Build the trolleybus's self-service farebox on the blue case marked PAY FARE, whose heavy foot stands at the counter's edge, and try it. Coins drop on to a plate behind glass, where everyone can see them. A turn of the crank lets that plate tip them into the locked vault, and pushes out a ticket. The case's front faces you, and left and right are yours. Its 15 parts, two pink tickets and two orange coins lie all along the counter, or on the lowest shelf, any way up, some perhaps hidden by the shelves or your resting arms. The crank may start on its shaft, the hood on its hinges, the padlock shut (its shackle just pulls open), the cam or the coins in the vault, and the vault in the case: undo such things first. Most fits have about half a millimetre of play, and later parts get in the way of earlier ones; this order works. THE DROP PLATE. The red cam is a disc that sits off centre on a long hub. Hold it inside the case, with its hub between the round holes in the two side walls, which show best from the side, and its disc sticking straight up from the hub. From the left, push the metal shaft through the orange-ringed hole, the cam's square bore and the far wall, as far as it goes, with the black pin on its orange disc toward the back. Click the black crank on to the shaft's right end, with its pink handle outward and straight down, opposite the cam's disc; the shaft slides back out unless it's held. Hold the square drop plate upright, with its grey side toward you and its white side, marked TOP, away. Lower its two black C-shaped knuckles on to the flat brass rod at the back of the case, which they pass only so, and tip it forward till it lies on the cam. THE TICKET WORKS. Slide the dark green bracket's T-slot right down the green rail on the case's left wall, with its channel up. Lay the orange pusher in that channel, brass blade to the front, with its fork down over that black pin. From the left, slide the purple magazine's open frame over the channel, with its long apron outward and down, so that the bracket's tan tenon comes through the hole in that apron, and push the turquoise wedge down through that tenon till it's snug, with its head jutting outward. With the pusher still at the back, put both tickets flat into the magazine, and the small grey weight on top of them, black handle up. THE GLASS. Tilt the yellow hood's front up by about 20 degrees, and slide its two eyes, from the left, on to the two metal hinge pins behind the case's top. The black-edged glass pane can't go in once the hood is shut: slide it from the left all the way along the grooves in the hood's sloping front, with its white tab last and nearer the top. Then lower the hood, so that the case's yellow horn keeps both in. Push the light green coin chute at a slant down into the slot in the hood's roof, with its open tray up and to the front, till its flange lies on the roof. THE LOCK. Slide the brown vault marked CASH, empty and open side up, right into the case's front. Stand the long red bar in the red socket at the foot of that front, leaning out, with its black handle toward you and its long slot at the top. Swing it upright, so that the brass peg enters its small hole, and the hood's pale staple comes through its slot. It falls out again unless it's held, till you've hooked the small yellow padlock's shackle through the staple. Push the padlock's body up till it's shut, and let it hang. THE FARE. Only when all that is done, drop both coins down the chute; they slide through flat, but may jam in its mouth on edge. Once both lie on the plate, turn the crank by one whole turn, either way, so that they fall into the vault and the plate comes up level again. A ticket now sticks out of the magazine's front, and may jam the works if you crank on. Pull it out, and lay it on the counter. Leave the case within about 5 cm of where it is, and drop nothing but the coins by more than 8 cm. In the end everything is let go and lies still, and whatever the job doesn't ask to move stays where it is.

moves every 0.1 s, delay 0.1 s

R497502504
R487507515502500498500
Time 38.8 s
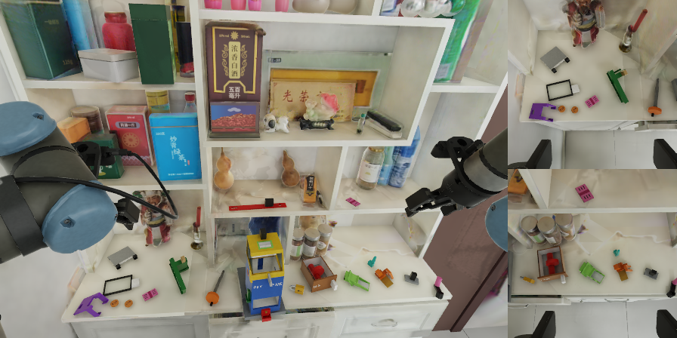C530 R606603379495588547600501510087 L428604361496589545600500508087

R471515531504499497500
R452524544507498496500
R435530550509498496500
R418535548511498496500
R404537541513497497500
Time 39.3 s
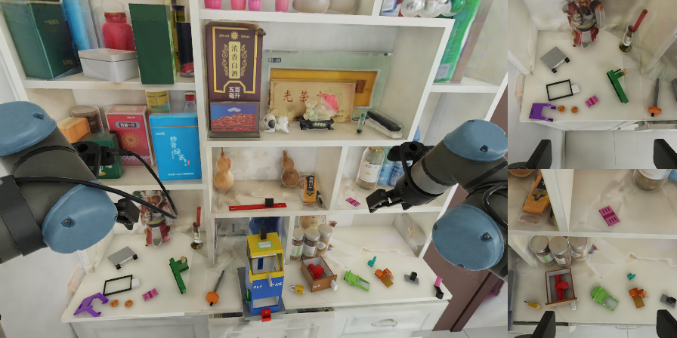C530 R587612394498583555599495511087 L428604361496589545600500508087

R395538529515497499500
R390537515516496501500
R393535499516496504500
R401532487515496505500
R414527478514496507500
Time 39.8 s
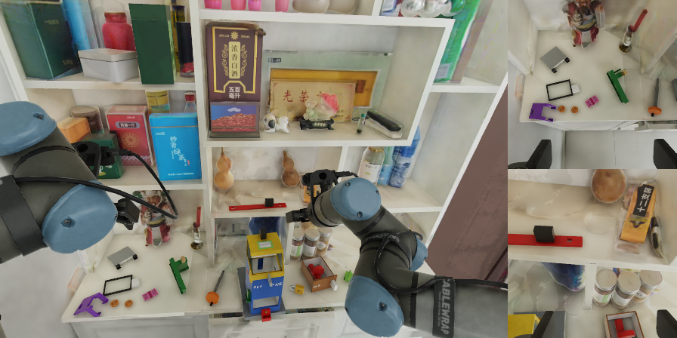C530 R540628402493568573599493515087 L428604361496589545600500508087

R429521475512497507500
R448515476509497506500
R469509484505498504500
R487504493
R497501499
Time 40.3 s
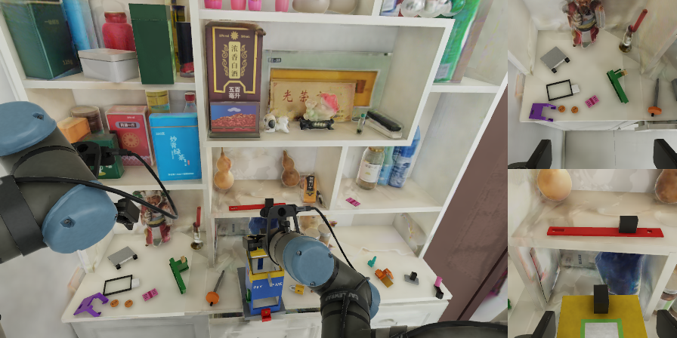C530 R514636392484556581598500519087 L428604361496589545600500508087

hold
hold
hold
R500502503500500500460
R499504506500500500460
R499505508500500500460
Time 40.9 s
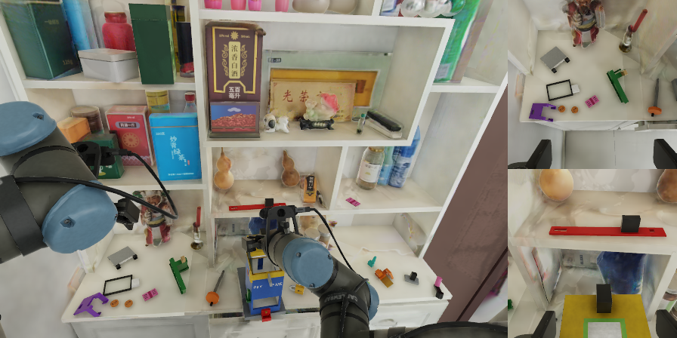C530 R514636393484556582598500520078 L428604361496589545600500508087

R498504507500500500466
R499503506500500500483
R499503505500500500489
R499503505
R499503505
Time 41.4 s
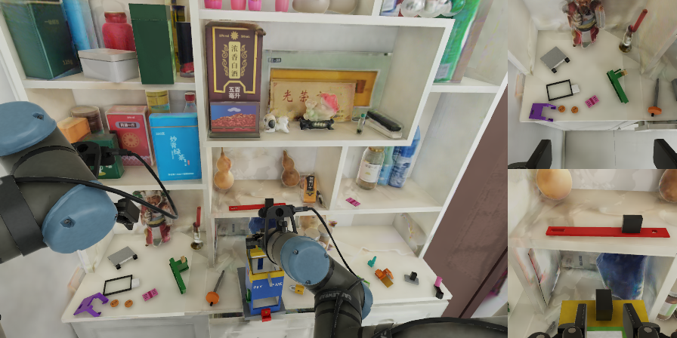C530 R513638396484555582598500519035 L428604361496589545600500508087

R499502504
R499502503
R499501503
R499502503
R499501503
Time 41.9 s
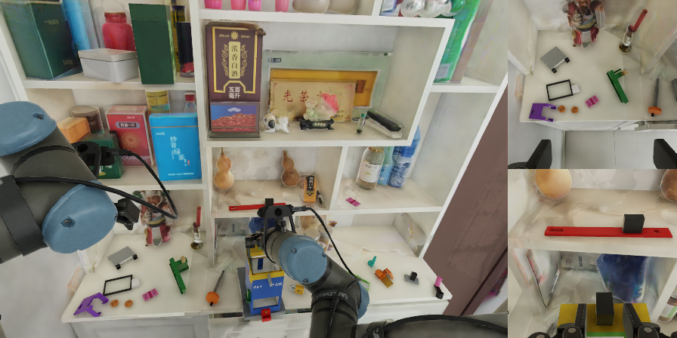C530 R513639397484555582598500519035 L428604361496589545600500508087

R499502502
R499501502
R499501502
R499501503
R499501503
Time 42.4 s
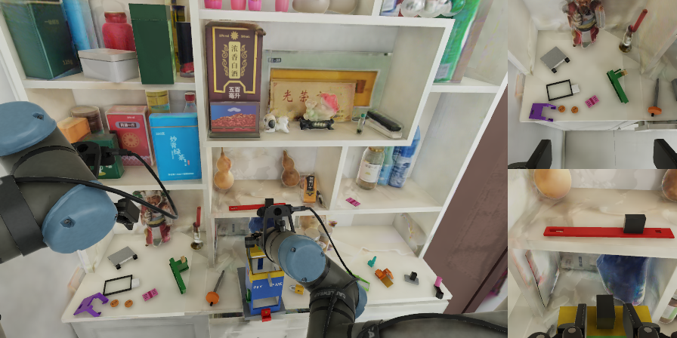C530 R513640398484555582598500519035 L428604361496589545600500508087

R500502502
R500502502
R500502502
R500502502
R499501502
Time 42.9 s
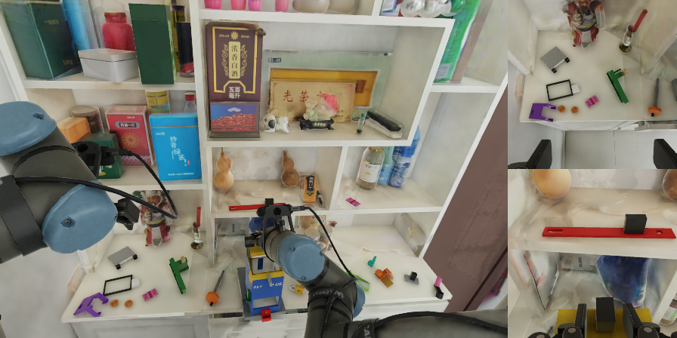C530 R513641400484555582598500519035 L428604361496589545600500508087

R499501502
hold
hold
hold
hold
R500500500500500500464
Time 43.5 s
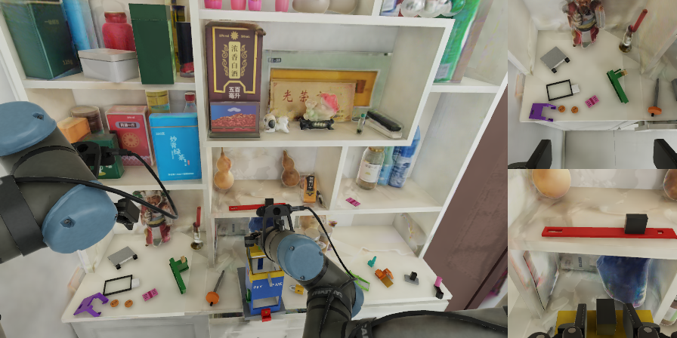C530 R512641400484555582598500519035 L428604361496589545600500508087

R500500500500500500464
R500500500500500500465
R500500500500500500482
R500500500500500500482
R500500500500500500482
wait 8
R500499502498500500490
R499499504495500499490
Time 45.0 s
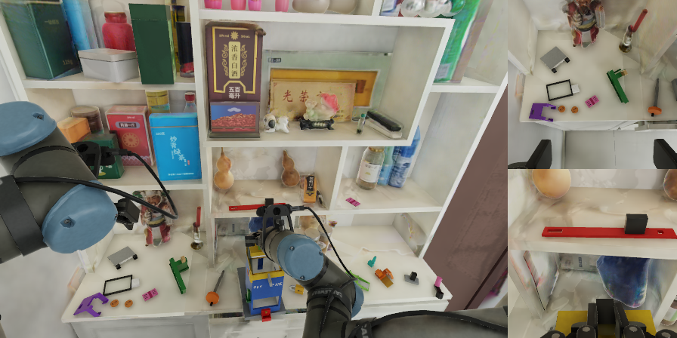C530 R512641400484556581598500520017 L428604361496589545600500508087

R499499506492500499490
R499499506491500498490
R499499506491500499490
R500499504494500499490
R500500504495500499490
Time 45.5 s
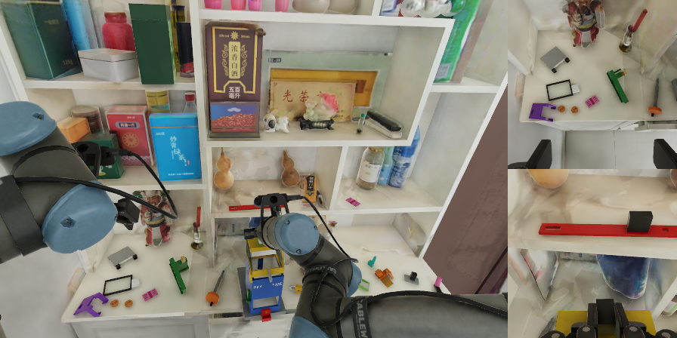C530 R512640403485565574598500520017 L428604361496589545600500508087

R500500503495500499490
R499500504494500499490
R499500504495500499490
R499500504496500499490
R499500503496500499490
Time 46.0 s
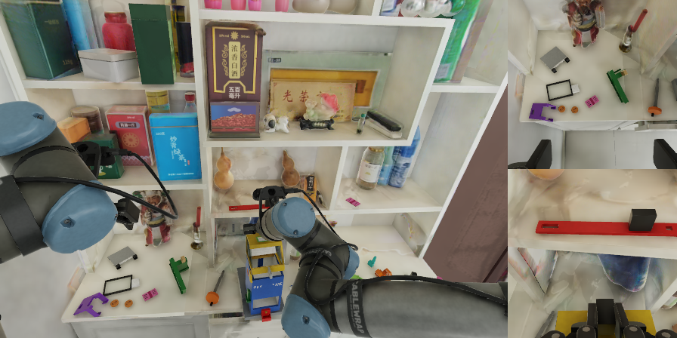C530 R511641404486571569598500520017 L428604361496589545600500508087

R500500503496500499490
R500500503496500499490
R500500503497500500490
R499500502497500500490
R499500502497500500490
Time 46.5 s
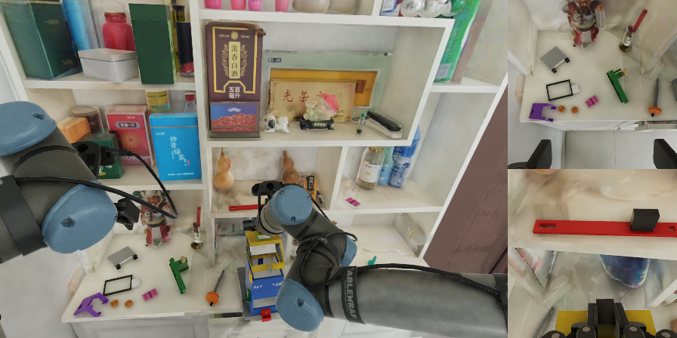C530 R511641406487575565598500520017 L428604361496589545600500508087

R499500502496500499490
R500500503497500499490
R500500503497500499490
R500500503497500500490
R499500502496500500490
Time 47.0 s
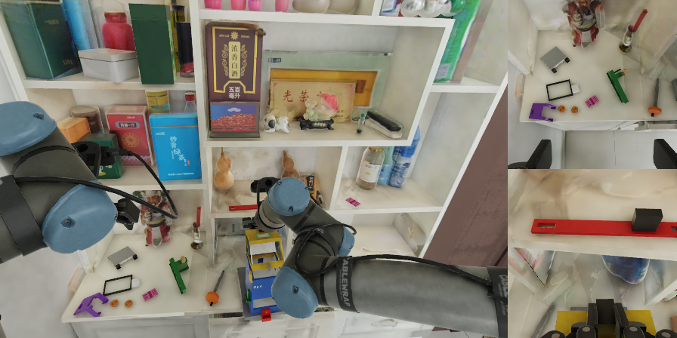C530 R511641407488578561598500520017 L428604361496589545600500508087

R499500502497500499490
hold
hold
hold
hold
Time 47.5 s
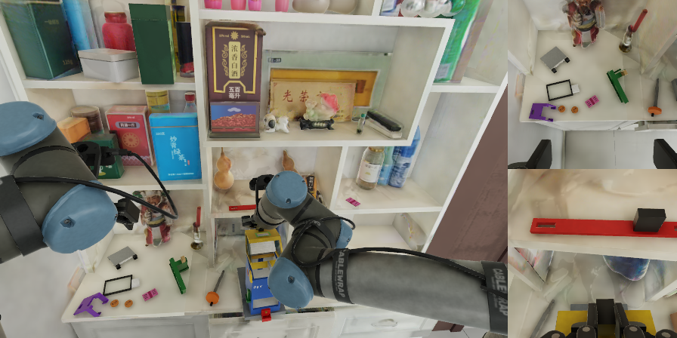C530 R511641407489580558598500520017 L428604361496589545600500508087

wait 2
R499500500
R498500500
R497500500
R496500499
R496500499
R496500499
R496500499
R497500499
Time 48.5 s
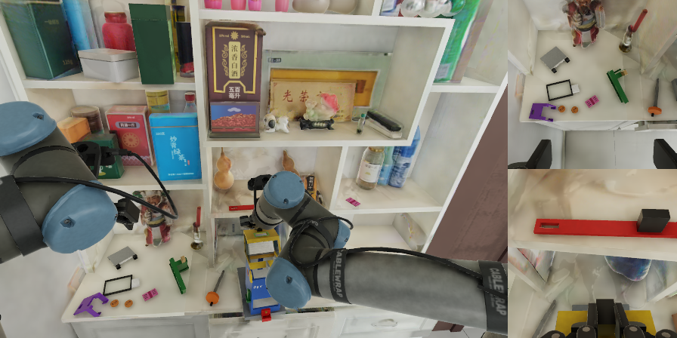C530 R509641407489580558598500519017 L428604361496589545600500508087

R498500499
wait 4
R498500500
R496500499
R495500499
R496500499
R497500500
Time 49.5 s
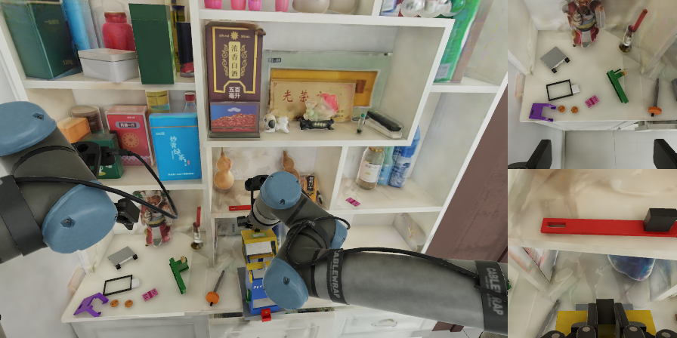C530 R507641406489580558598500520017 L428604361496589545600500508087

R497500500
R498500500
R498500500
R498500500
R498500500
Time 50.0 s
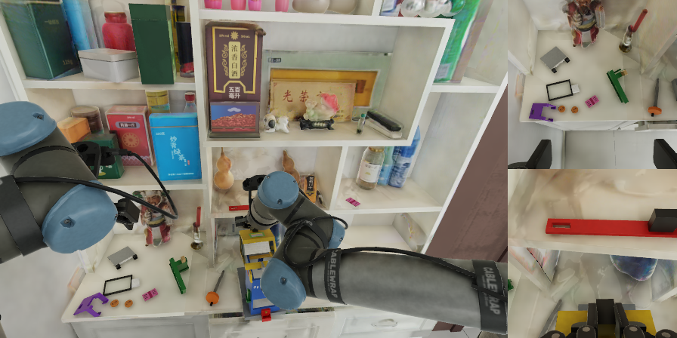C530 R506641406489580558598500520017 L428604361496589545600500508087

R498500500
R498501500
R498501500
R498500500
R498500500
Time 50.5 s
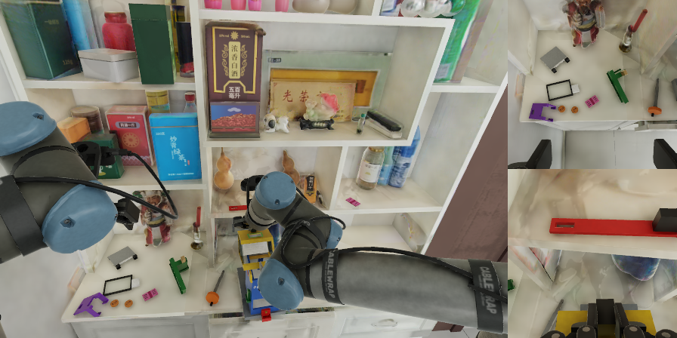C530 R505641406489580558598500520017 L428604361496589545600500508087

R497500499
hold
hold
hold
hold
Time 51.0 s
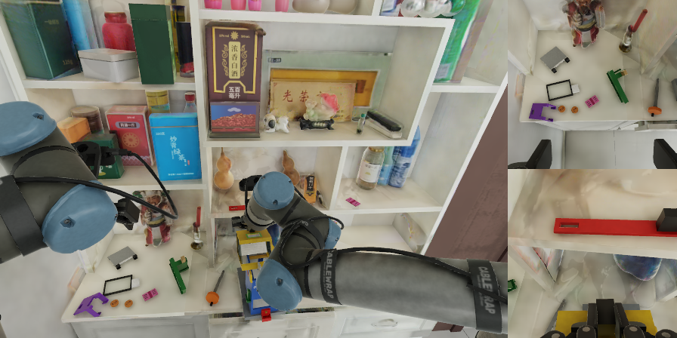C530 R504641406489580558598500520017 L428604361496589545600500508087

hold
R505487500500500506490
R515457496500499518490
R525428491501497529490
R525429489502497527490
R514460493502498515490
R504489497500499504490
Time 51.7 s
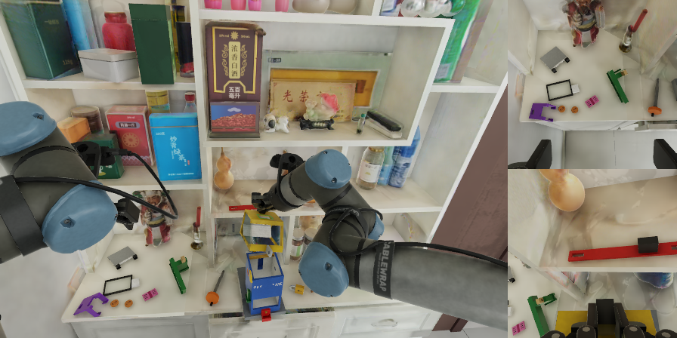C530 R511620403464573558593528522017 L428604361496589545600500508087

hold
hold
hold
R510503504501501500490
R536513513501505498490
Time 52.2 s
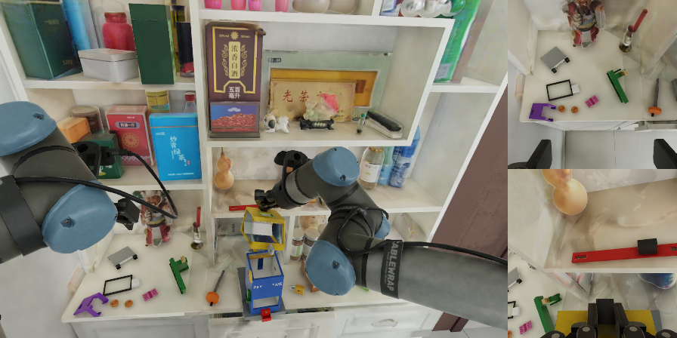C530 R512618403463573558593529523017 L428604361496589545600500508087

R575528523501509496490
R612541526501514494490
R640551520501517492490
R596535509500512495490
R604537499500512494490
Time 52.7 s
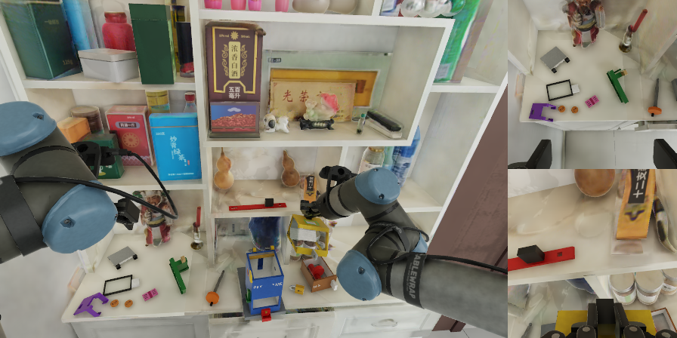C530 R553634413480574564597521506017 L428604361496589545600500508087

R618544486499514494490
R606540486499513494490
R597536475499512495490
R596537464498512494490
R619549448497516493490
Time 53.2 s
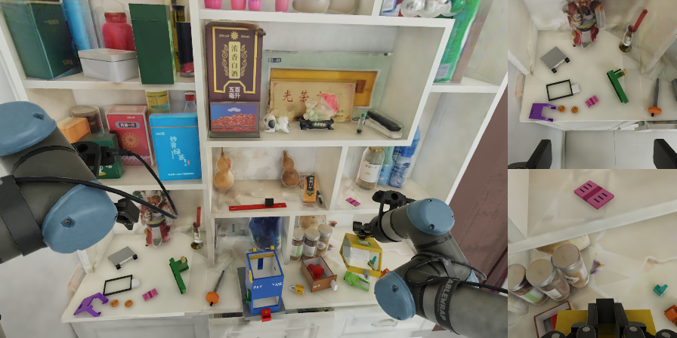C530 R598651408499576565598513487017 L428604361496589545600500508087

R586537453498513495490
R553523467499508497490
R523509484499503498490
R505502496
hold
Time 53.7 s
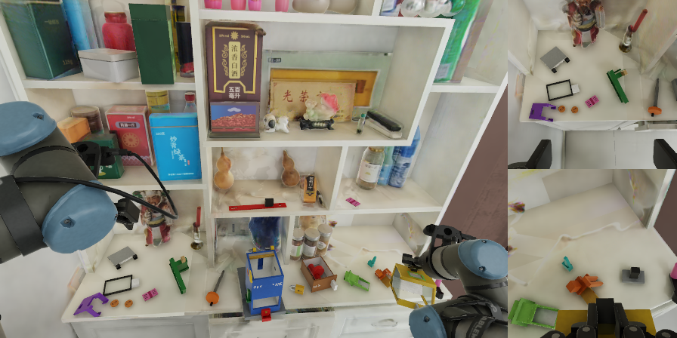C530 R628663393513577562596506473017 L428604361496589545600500508087

hold
hold
R501498506501500500490
R505494522503500499490
R510490544506500498490
R517490563508500496490
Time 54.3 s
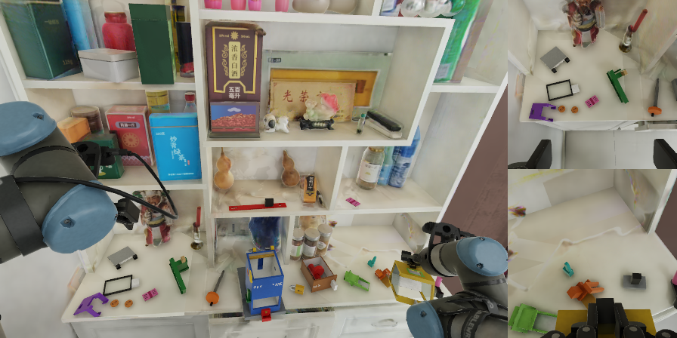C530 R629662398514576564596506473017 L428604361496589545600500508087

R524495575510500495490
R531503579510501493490
R535511576510501493490
R536517565508501493490
R532519549507501494490
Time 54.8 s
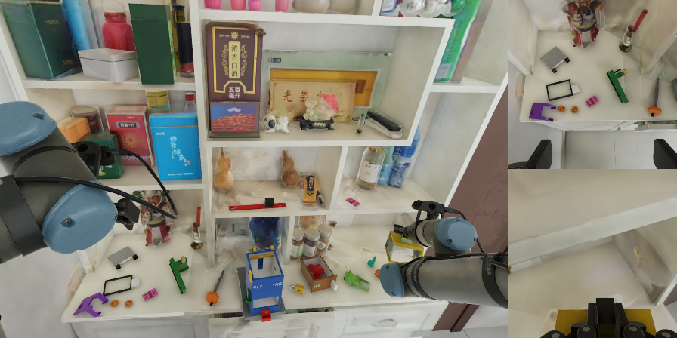C530 R640662431520563575596501473017 L428604361496589545600500508087

R522515530504501496490
R510507512
R503501503
hold
hold
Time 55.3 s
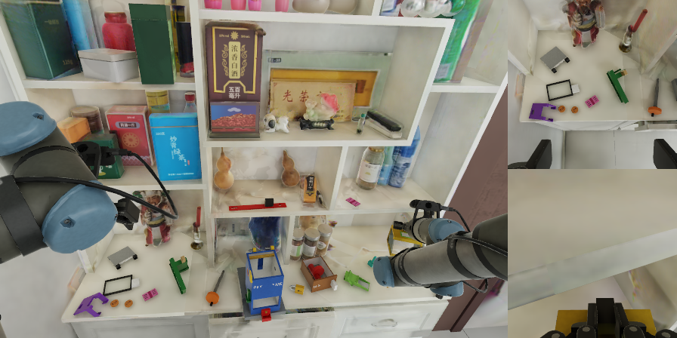C530 R647667441524559577596498472017 L428604361496589545600500508087

hold
R502505502502499500490
R504516505506496500490
R507527507509494500490
R506527504508494499490
R504515501504497499490
R501504499
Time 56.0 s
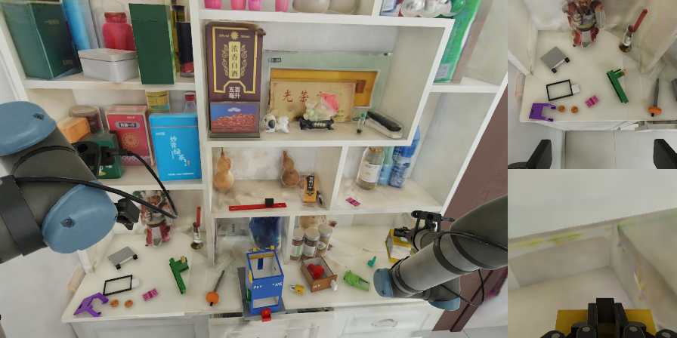C530 R649674444519551584598500478017 L428604361496589545600500508087

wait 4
R500503501
R500506503
R501508504
R501507504
R501506504
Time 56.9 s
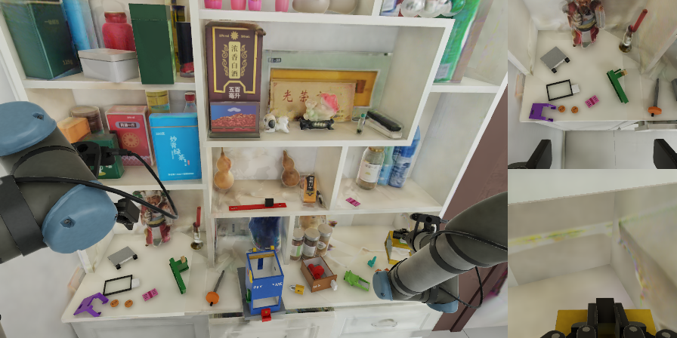C530 R649676444519550584598500478017 L428604361496589545600500508087

R500506504
R500506503
R500504502
R500504502
R500504502
